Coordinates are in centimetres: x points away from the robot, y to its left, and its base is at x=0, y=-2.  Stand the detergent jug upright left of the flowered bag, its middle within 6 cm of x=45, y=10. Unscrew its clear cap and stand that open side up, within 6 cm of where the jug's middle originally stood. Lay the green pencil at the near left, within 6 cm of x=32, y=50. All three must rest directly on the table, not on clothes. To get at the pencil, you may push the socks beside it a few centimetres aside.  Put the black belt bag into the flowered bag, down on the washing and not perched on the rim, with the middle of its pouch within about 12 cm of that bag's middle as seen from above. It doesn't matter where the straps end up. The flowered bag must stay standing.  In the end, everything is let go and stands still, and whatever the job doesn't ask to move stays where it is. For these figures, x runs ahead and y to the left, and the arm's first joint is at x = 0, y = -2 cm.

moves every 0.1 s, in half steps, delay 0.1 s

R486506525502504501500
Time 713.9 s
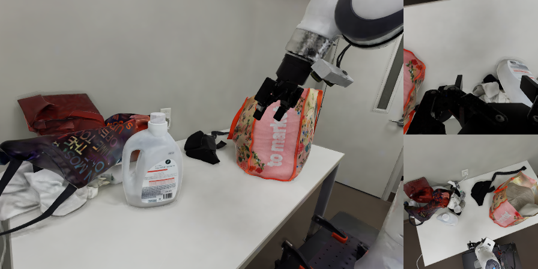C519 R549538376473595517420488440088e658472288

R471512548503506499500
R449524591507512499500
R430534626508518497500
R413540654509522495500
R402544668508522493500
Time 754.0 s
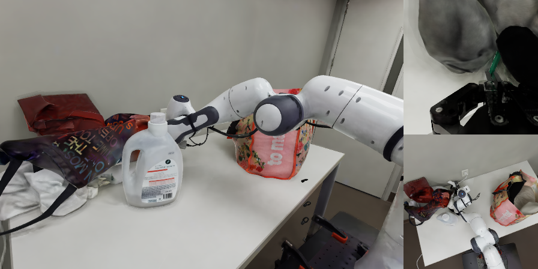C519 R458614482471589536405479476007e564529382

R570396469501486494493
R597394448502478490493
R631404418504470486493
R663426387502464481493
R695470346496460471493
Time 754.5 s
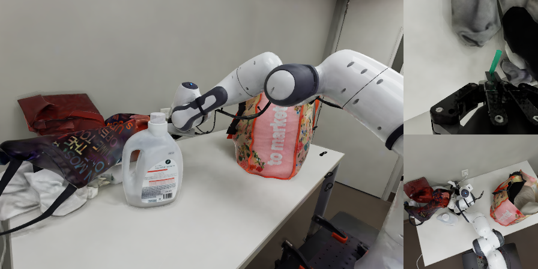C519 R466591484467586540408481467007e570506380

R722526308490456464493
R727558275489454462493
R726566252488452464493
R709564231489452466493
R696560218488452468493
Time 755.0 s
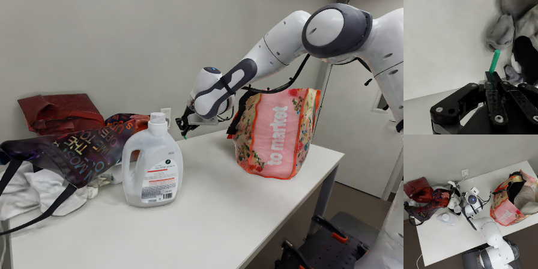C519 R490583466470588536415492447007e585479371

R668554212490456473493
R635536225493458481493
R589500257502462492493
R550464289507464499493
R525448309510466502493
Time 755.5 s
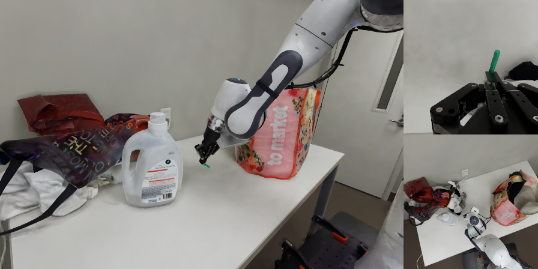C519 R511597419476595521429498430007e597463354

R511446315511468505493
R503450318510470507493
R498456320509472509493
R486462321509472509493
R476466325509474509493
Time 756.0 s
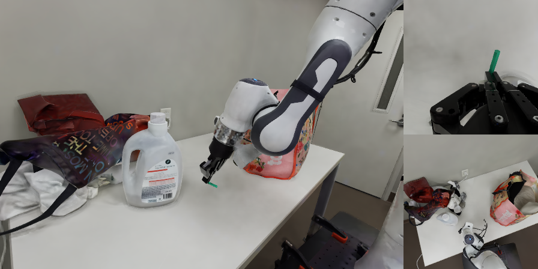C519 R513595382473595517443498418007e604457340

R458472330509474509493
R442478336508476511493
R421488344507476510493
R405496350505478509493
R379506362503480508493
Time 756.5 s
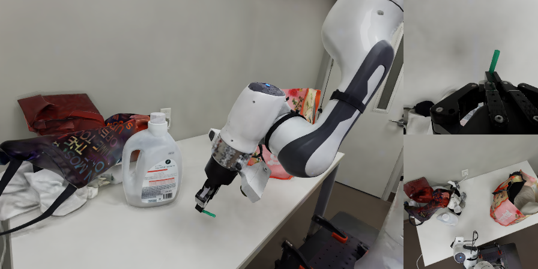C519 R506596350469594515456500410007e602456335

R358518370502482505493
R343526374502482505493
R334534374499484506493
R337536382499484506493
R344538390499486506493
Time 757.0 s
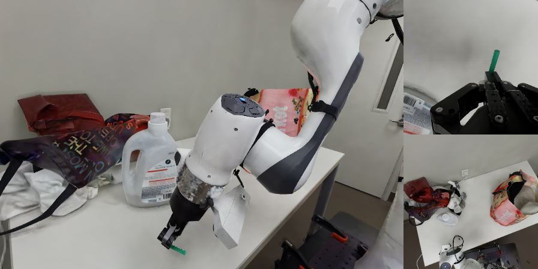C519 R486602325468594512465500406007e587463338

R371542418501488507493
R393544441501492507493
R420542467501494507493
R437536484500496509493
R451522492502496510493
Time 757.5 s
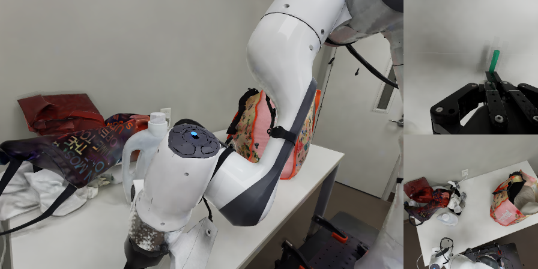C519 R474614314469594510469500405007e571474340

R456508495502496510493
R464498492500496509529
R471498491501498507529
R473498492499498506528
R473494492499496506519
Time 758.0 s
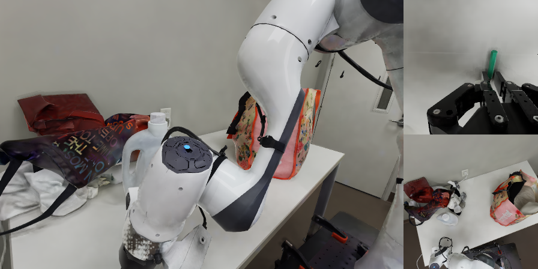C519 R472616315467594511469500405025e568477340

R474492490499496506511
R475492488499496506500
R478492490499496506500
R482492492
R488492497
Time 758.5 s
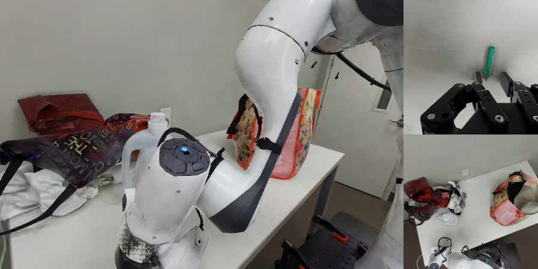C519 R469616313466593511470500405036e567477340

R494492499
R497492501
R499492502
R501494503
R503494504
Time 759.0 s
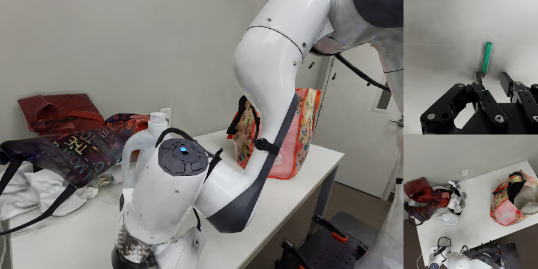C519 R468616313465593510471499404036e566478340

R504494502
R504494502
R504494502
R504494502
R504494502
R504496502
R504496502
R506498501
R506500501
R506502501
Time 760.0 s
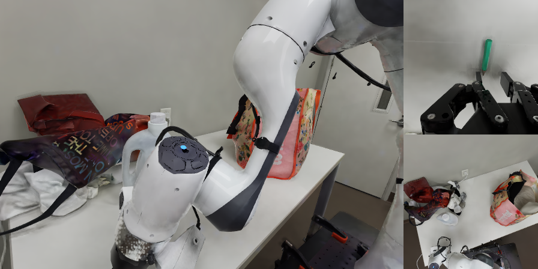C519 R468615313464593510471499404036e567478340

R504502500
hold
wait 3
R510474498
R520448496
R528400497497514496500
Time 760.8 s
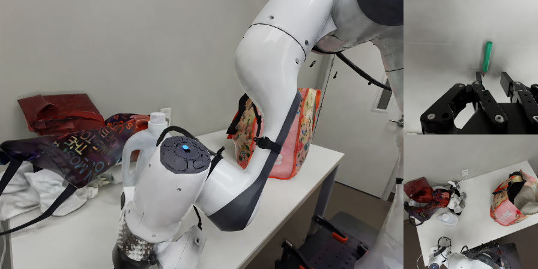C519 R469613313464593510470499404036e570475339

R532362502496526494500
R526332519494548489506
R521318530493564486506
R516316536490574484509
R508318535486580482500
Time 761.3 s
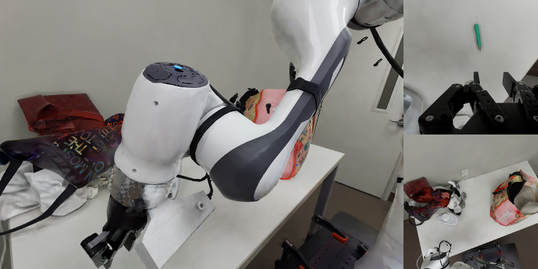C519 R471588314471595514444496417043e583465336

R499324539482582483508
R489328541479586484505
R487340556476590485508
R483350569474592485505
R483370594470590488509
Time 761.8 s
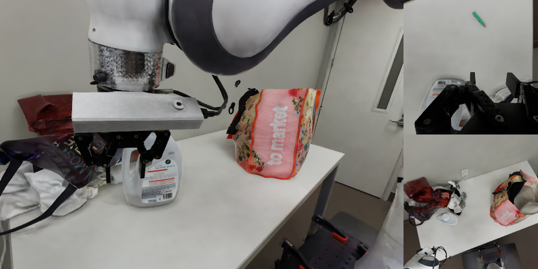C519 R472550326490598519406497466056e595458331

R483388611468588492505
R486412630469584495508
R486430639470580497500
R485454645472572498507
R483470649474566499500
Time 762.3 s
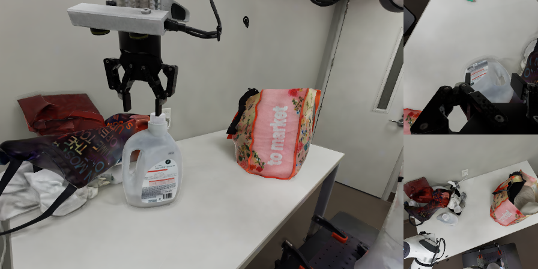C519 R474530354498599510403496522066e594459336

R482492648476556500500
R480510647480548500500
R478522627482536500500
R477528606485528500500
R477526573485518500500
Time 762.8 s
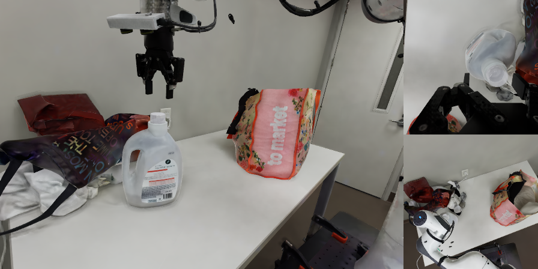C519 R475528384499600505414496552068e590462344

R477522549487512499500
R477516520487506499500
R478512505489502499500
R479510497489500499500
R483510494489500499500
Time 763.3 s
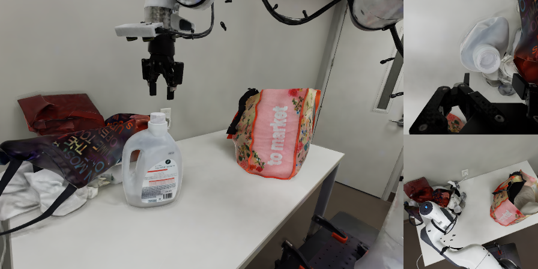C519 R474530391499600504418497557068e587464348

R483512494489500499500
R483512494489500499500
R482512496491498500500
R486508498494498499500
R490502498
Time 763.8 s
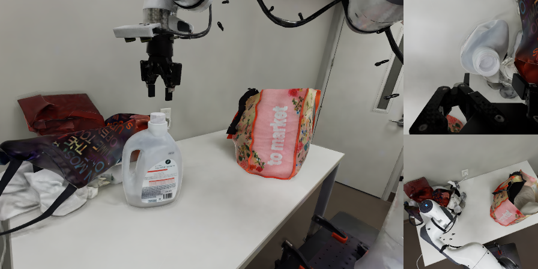C519 R473531390500600501418499557068e586466349

R496498498
R501496498
R503496499
R504498500
R506500501
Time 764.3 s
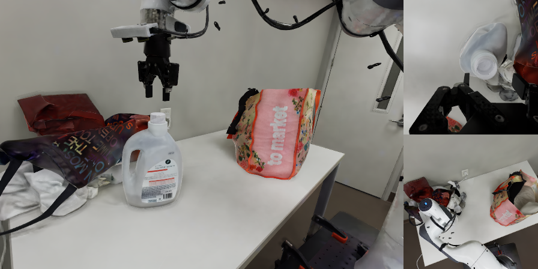C519 R471531390500600500418500557068e584467350

R506500501
R506500501
R506500501
R504500500
R504500500
R504500500
R505522498
R507546499
R504568500
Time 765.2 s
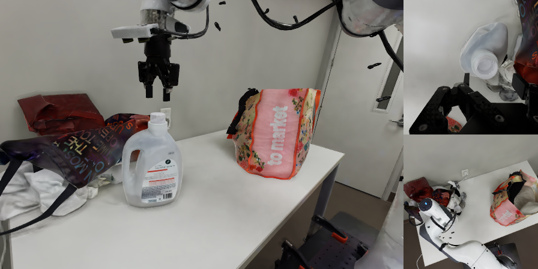C519 R472533390501600499417501556068e584467350

R502580501
R499570502
R499556502
R498532504
R496516505502502505500
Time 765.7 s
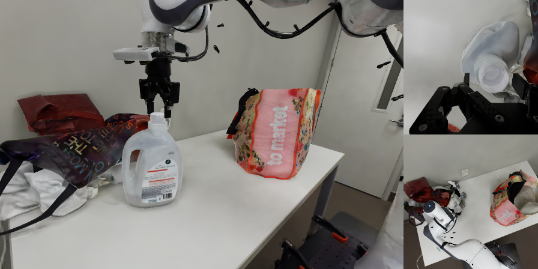C519 R473545389502600498417502556068e585467351

R495506506504502506500
R496500505502502505500
R496500503
R496500503
hold
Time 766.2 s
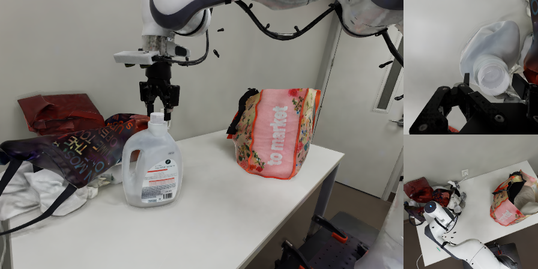C519 R472546390500600499417501556068e585467351

hold
R500500500502500501460
R498500499502500501460
R499500497500500500460
R498500499501500498460
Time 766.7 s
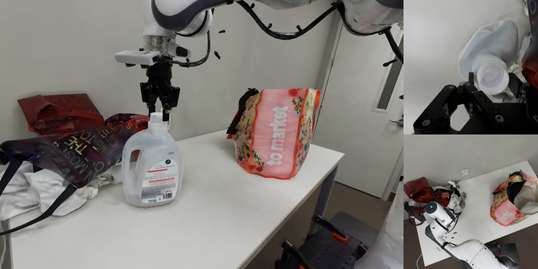C519 R472546390499600499417499556052e586466350

R498500499501500498460
R498502499501500498460
R498502499501500498460
R498502499501500498460
hold
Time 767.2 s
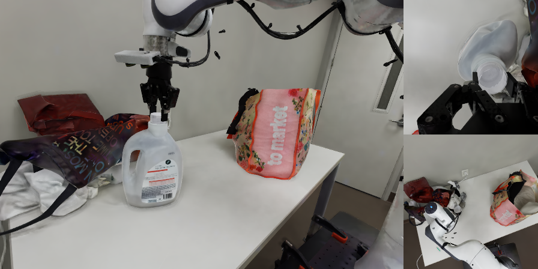C519 R472546390499600500417499556045e586466350

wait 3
R503476499
R508452497
R536440493500508500490
R561430489501514503490
R604430480501526503490
R644438470500536504490
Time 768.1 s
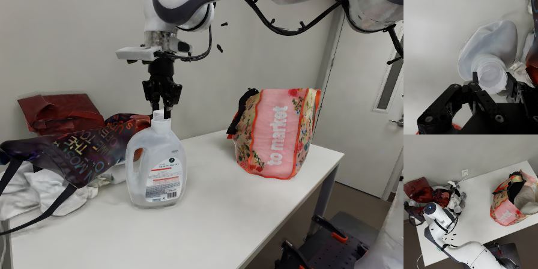C519 R477541388501600500420501560045e590463346

R670452476500556504490
R682462484503572504490
R668472499504586506490
R648478509506592507490
R624482518507596510490
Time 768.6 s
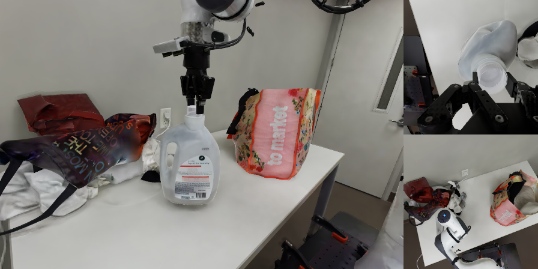C519 R506537386504600498453503588045e608455335

R605484525507596510490
R593486528507594510490
R588484530507594510490
R578488527507584510490
R570492524507574510490
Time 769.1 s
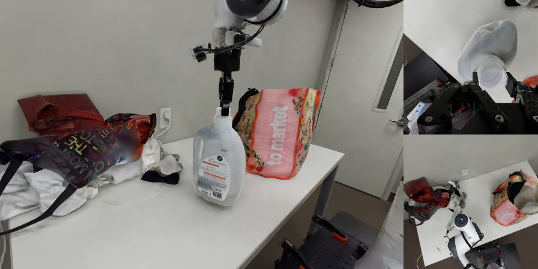C519 R525538391504600499510501599045e619453326

R557508520506550511490
R545522517506532511490
R527524513504518511490e510504456
R512522508505510509490e500504462
R501516507505506509490
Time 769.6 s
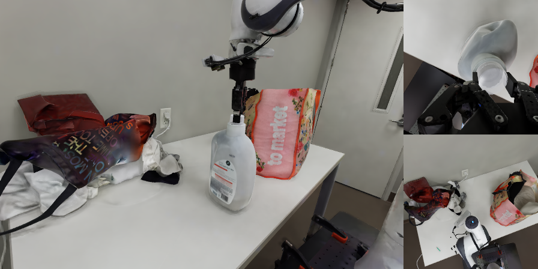C519 R534544394504600498532501595045e623453321

R495512506507502510490
R496522509506502507490
R496532509506502507490
R496530509504502506490
R496528509502502505490e486502487
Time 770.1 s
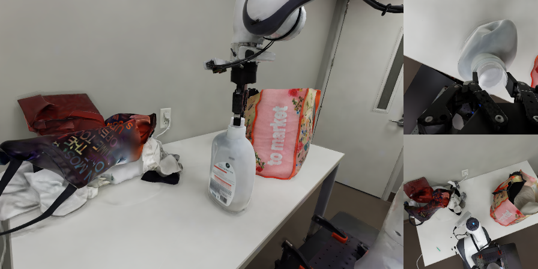C519 R534545393502600500533500595045e623453319

R496526509e485502489
R496524509
R496524509
R496524509
R496524509
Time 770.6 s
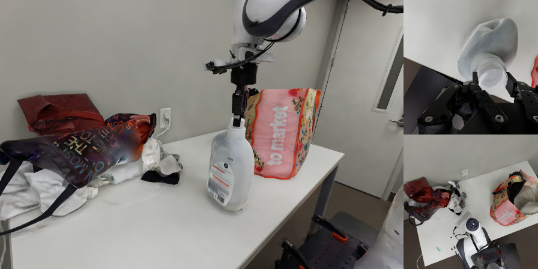C519 R534546393502600500534499594045e622454317

R496524509
R496524509
R496524509
R496524509
R496524509
R496524509
R496528509
R496530509
R496530509502478505490
R496530509500458504490
R496530509500426504490
R496530509500402504490
R496530509500382504490
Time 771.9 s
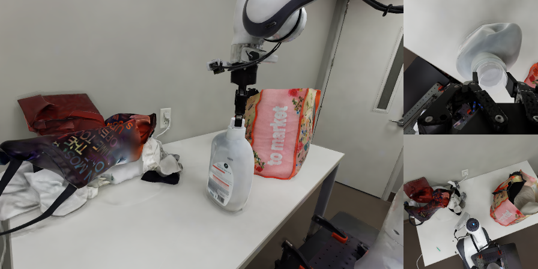C519 R534546393501600500505500600045e623454317

R497530507500370504490
R497530505501364503490
R497530505501362503490
R498528504500362500490
R498526504500360500490
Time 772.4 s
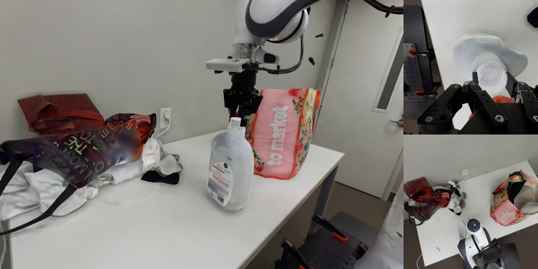C519 R534545394499600500428499569045e625453319

R501522503500360500490
R502518501500360500490
R503516499501360498490
R503512499501360498490
R506512501501364498490
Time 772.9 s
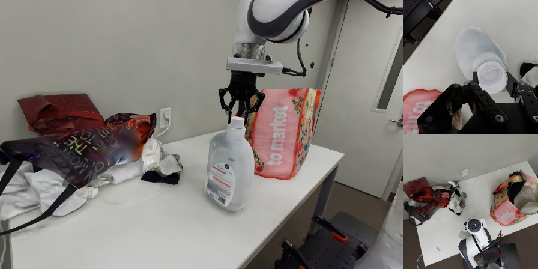C519 R533545393498600499401498488045e627453321

R507512503501368498490
R509514504502384496490
R509512504502400496490
R509512504502424496490
R508510506502444496490
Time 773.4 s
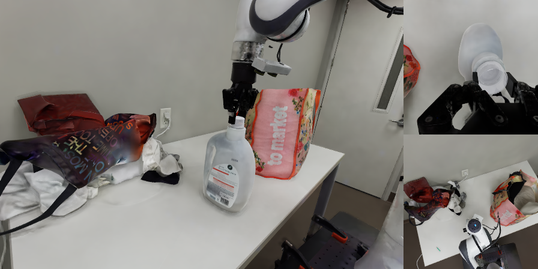C519 R533544393498600499432498427045e629453323

R510510507502466496490
R510512507502480496490
R510512507502488496490
R512512508502492496490
R512512508502494496490
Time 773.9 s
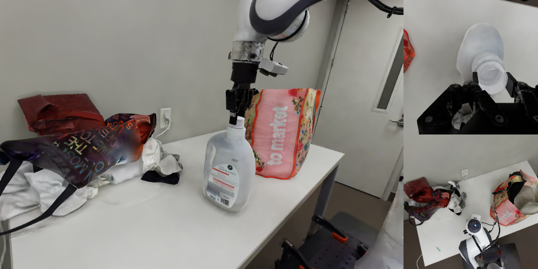C519 R533544393498600499441498419045e629453323

R511512510502494496490
R510510507
R508510506
R507510503
R507510503
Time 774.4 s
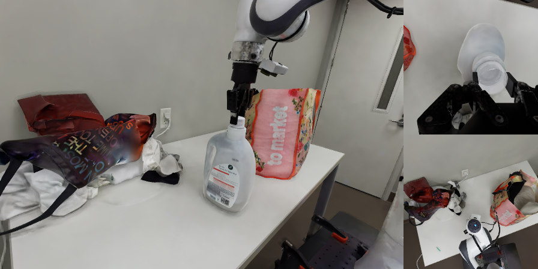C519 R533544393499600499443499418045e629453323

R507510503
R507510503
R507510503
R507510503
R507510503
R507510503
R507510503
R504506502
R502500501500500500490
R502500501500500500525
R502500501500500500525
R502500501500500500525
R499498502500500500518
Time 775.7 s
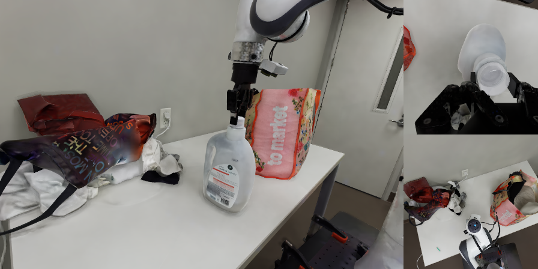C519 R534545393499600499444499417056e629453323

R496492505502500501510
R494490504
R494490504
R494490504
R494490504
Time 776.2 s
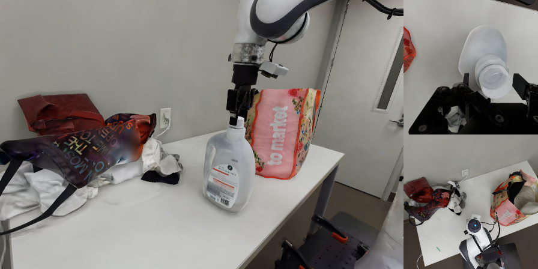C519 R534545393500600499444499417070e629453323

R496492503
R497496501
hold
hold
R501480498502504501514
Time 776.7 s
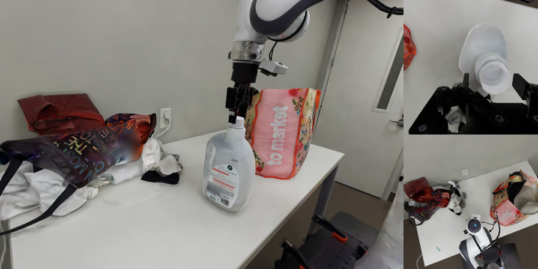C519 R534544393499600499444499417070e629453323

R499460497504506502514
R500454496513518506516
R502456492522530510507
R505472489538548518505
R504486486551560524500
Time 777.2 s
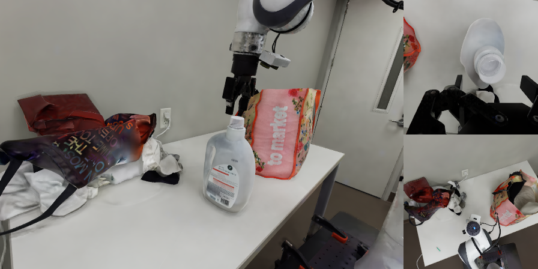C519 R532538394496600506437503422088e631454320

R510500483558568527500
R516506479563572531500
R519506482566572533500
R521506488568572534500
R521506492571570533500
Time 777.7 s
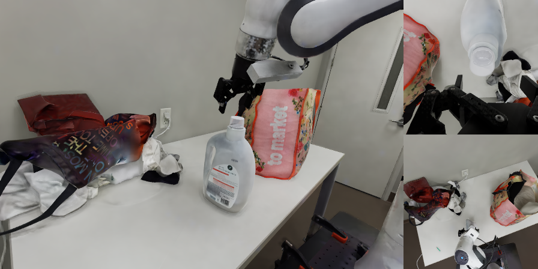C519 R529536391493587550408514463088e636459301

R521504497576566531500
R519504502582560527500
R518504504586554523500
R518504508593546515500e394608353
R522502510596542507500e380632356
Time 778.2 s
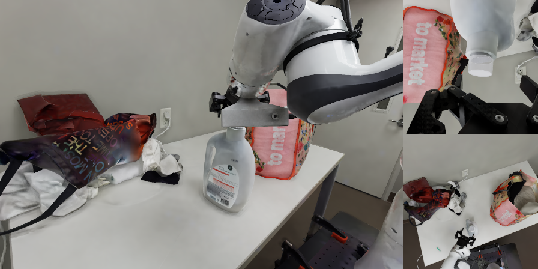C519 R530538388508551586400508504088e625471279

R518498513600534498500
R512492512603528493500
R507488512595520489500
R503486512587516488500
R503484526570512491500
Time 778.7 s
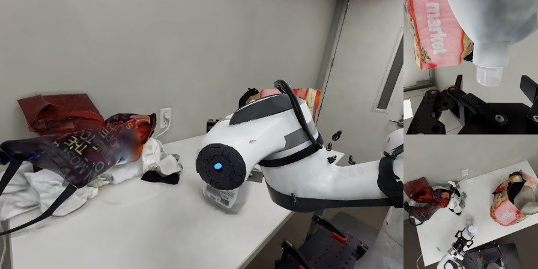C519 R533542390525497597403504525088e604493260

R503482537556510493500
R502482543537506497500
R502482543522504499500
R498486528512500503500
R493492514505498504500
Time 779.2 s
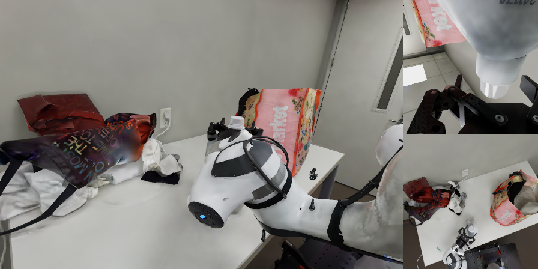C519 R536541396529473592405502531088e593511255

R491496505
R490498502
R492498503
R492498503
R494498504
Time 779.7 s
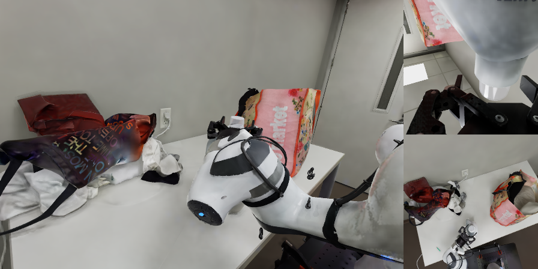C519 R535541397529473592405501531088e592512255

R496496505
R498496504
R498496504
hold
hold
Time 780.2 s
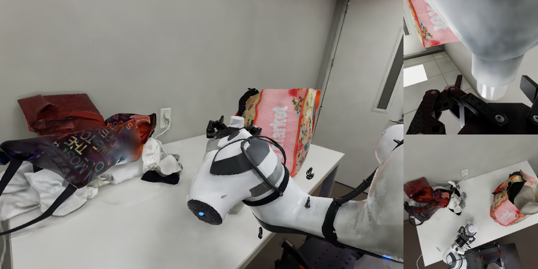C519 R534540397528473592404500529088e592513255

hold
hold
hold
R502500501500500500460
R500500500500500500460
R500500500500500500460
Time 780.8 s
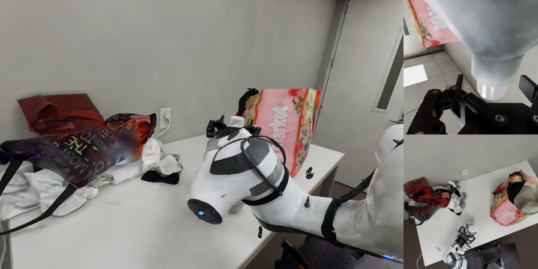C519 R534540397528473592404500529076e592513255

R500500500500500500460
R500500500500500500460
R500500500500500500460
R500500500500500500460
R500500500500500500460
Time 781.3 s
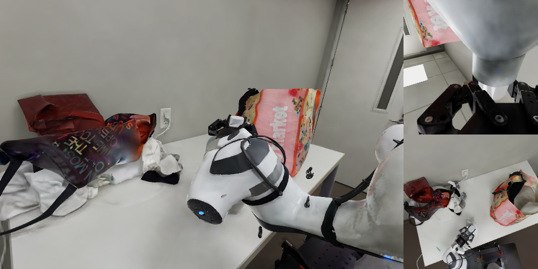C519 R534540397528473592404500529046e592513255

R500500500500500500460
R500500500500500500460
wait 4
R500480500
R500458500
R501450498
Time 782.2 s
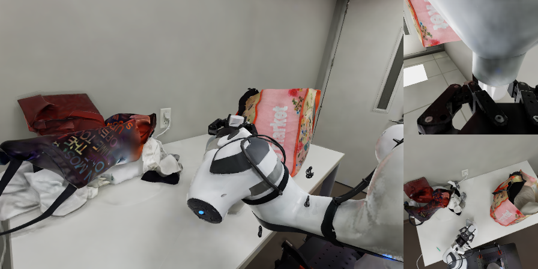C519 R534538398528472592404499529046e592512255

R502454496
R503474493
R506490492495500496490
R507500490495500496490
R508504493495500496490
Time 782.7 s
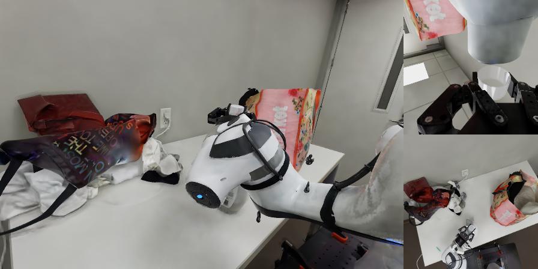C519 R533532398529471591404498529046e593511255

R508504493495500496490
R510504493495502496490
R510504493495500496490
R507504494
R505504498
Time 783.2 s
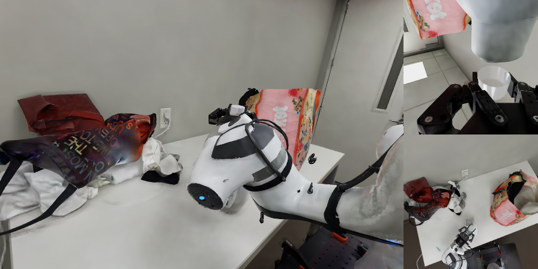C519 R534531397528471592404500529046e594511255

R502504501
R501504503
R498504504
hold
hold
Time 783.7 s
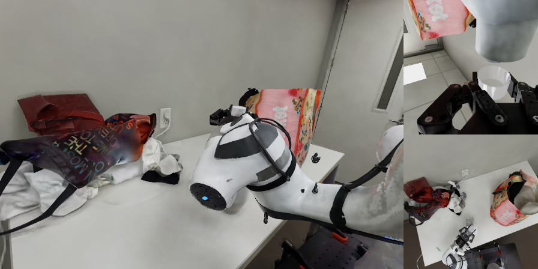C519 R535532397528473592404501529046e595510255

hold
hold
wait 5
R496498498
hold
hold
